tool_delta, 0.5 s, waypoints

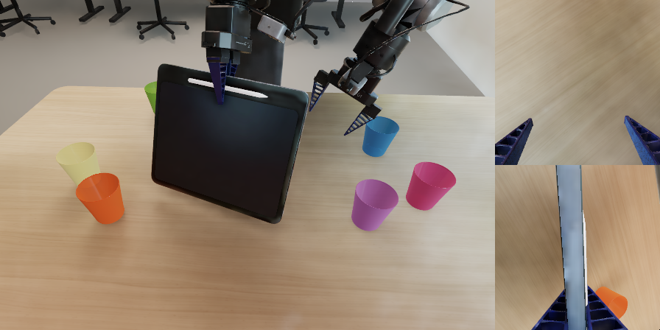R -41 275 487, 0 90 -43, -37 -40 -84, 16. L 203 402 617, -43 90 -12, -77 -29 57, 102. Camera 497, 1 67 75, 100 -1 0

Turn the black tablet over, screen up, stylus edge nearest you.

R511515564467523459484 L500500500500500500501
